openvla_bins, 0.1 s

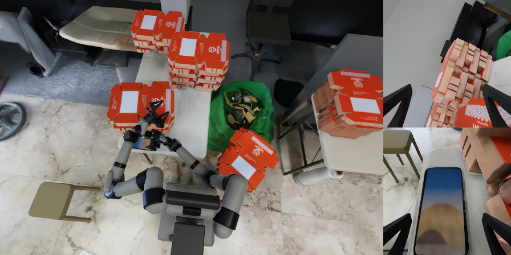R -292 90 1252, -83 14 54, 11 -91 40, 89. L -156 -115 1074, 75 -61 23, 28 62 73, 89. Camera 1244, 2 -41 -91

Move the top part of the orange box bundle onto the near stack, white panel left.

138 129 125 137 119 129 255 123 130 130 129 132 131 253
